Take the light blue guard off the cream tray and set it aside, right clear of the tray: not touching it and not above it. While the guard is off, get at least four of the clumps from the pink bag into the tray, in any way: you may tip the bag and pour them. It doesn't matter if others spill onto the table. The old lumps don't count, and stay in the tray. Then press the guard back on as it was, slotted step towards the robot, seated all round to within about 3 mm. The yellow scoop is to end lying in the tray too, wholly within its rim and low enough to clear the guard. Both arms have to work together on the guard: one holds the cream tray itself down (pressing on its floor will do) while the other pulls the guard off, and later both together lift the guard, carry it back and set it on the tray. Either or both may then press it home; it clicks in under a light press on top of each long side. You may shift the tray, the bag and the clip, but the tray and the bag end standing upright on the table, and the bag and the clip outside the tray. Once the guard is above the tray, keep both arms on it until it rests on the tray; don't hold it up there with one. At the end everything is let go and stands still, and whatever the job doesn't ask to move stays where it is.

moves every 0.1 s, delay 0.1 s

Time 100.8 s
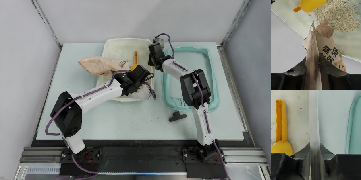C560 R521723433490563577599516499014 L488698387503574567437554443018

L484542482485509521490
L481527486488504515490
L481515489491501510490
L483511491493499507490
L484509493494498505490
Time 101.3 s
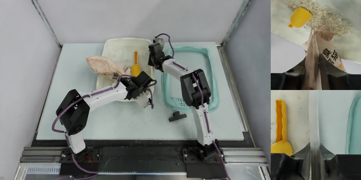C560 R521723433490563577599516499014 L489708383498580560423537448017

L485508494495497504490
L487506495495496502490
L488505496496496501490
L489504496497495501490
L491502498499495500490
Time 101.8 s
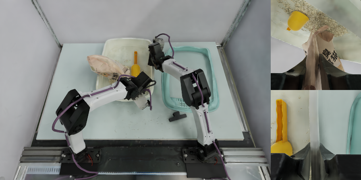C560 R521723433490562577599517500014 L488709382497582557421533449017

R502500500 L492500499500495500490
R502501500 L493499501501495500490
R502501500 L493498501502495501490
R502500500 L493498501502496501490
R502501500 L494498502502497501490
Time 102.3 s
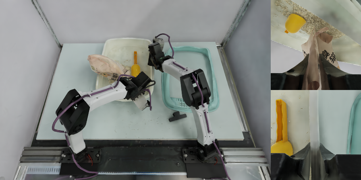C560 R520723433490562577599517500014 L487710381498584555422533446017

R502501500 L495497502502497502490
R502501500 L495497502502498502490
R502501500 L495496503503498502490
R502501500 L495496503503498502490
R502501500 L496496503503499502490
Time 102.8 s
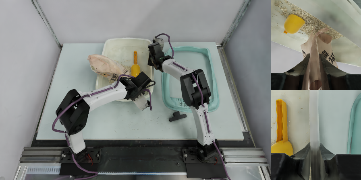C560 R520723433489562578599517500014 L487711381497584554423533445017

R502501500 L496496503503499502490
R502501500 L492487502503498497490
R502501500 L488478502503497492490
R502501500 L483463502503495484490
R503501500 L479447503504493477490
R505501500 L476439504506492472490
R505501500 L474440503507491471490
R505502500 L473449502507490473490
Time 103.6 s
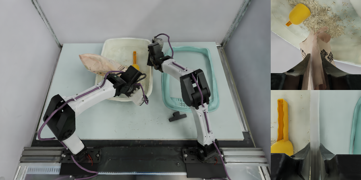C560 R519722433488562577598518501014 L480696381514581557439553441018

R504502500 L475460502505491474490
R503502499 L479473500502494475490
R503501499 L485484497500497476490
R503501499 L489489495499500476490
R503502499 L491491494499502476490
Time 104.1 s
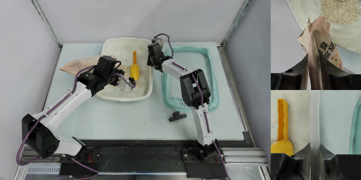C560 R519722433488562577598518501014 L465680385523567571471574439020

R503502499 L493490495499504475490
R502502499 L496489495500506475490
R502501499 L499490496501508475490
R502501499 L498490497502508477490
R502501499 L495490497503508477490
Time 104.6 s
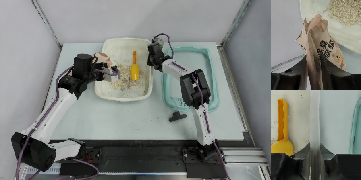C560 R519722433488562577598518501014 L450674385530555577511579439022

R502501499 L493489498504508478490
R502501499 L489490499505507478490
R502501499 L486490499505506479490
R502501499 L484492501506505478490
L482493502506504477490
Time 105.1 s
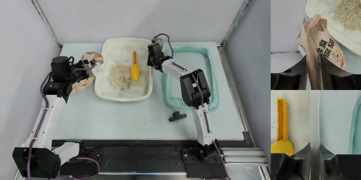C560 R519723433488562577598518501014 L435672385536543583543571444022

L481495503506504477490
L481496505506503478490
L480498507507503479490
L480499508508503479490
L493497509509507487490
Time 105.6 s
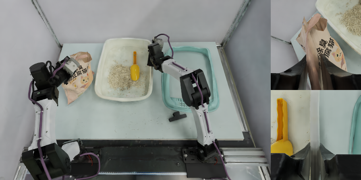C560 R519723433488563577598518501014 L418673384534529589573552455022

L492497510509507487490
L489496511509506488490
L481497511509505484490
L480496510509506482490
L497492508510511490481
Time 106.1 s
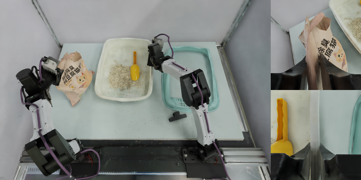C560 R519723433488563577598518501014 L400677385525520595593524471019

L500491507510512492482
L503490505509513495482
L502490504509514494490
L509488504509515498490
L508488504508514499490
